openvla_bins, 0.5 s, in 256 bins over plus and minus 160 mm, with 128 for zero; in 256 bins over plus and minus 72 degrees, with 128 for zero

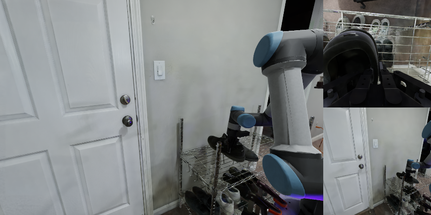R 464 288 900, -7 98 21, -91 3 -42, 7. Camera 524, -3 -96 -26

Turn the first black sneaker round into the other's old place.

128 123 127 128 128 128 0
